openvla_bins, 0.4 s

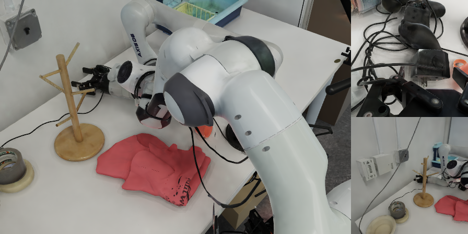R 47 -26 1373, 55 30 78, 59 52 -62, 87. Camera 974, 0 -72 -69

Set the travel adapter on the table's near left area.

133 131 135 128 128 128 255
